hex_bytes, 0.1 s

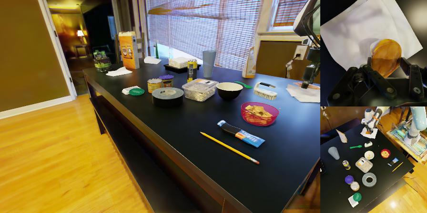R 670 272 688, 0 100 0, -81 0 -59, 65. Camera 324, -3 45 89, 100 6 0

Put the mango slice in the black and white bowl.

800800800800800800B7C
